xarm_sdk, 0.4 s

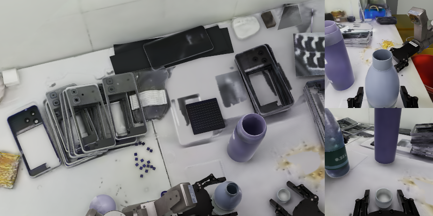R 230 -304 11, 84 45 -29, 47 -88 0, 53. L 251 -160 77, 1 -97 -26, -100 0 0, 70. Camera 101 23 1061, 37 -10 -93, -26 -97 0
right.set_servo_cartesian([230.4, -304.1, 11.5, 179.2, -73.0, 29.1])
right.set_gripper_position(643)
left.set_servo_cartesian([250.6, -159.9, 76.9, -179.3, -74.8, -90.4])
left.set_gripper_position(850)

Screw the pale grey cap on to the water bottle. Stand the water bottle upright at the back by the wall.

right.set_servo_cartesian([231.7, -303.1, 10.4, 179.0, -73.1, 29.1])
right.set_gripper_position(132)
left.set_servo_cartesian([250.4, -167.8, 74.2, -179.7, -75.3, -90.5])
left.set_gripper_position(356)
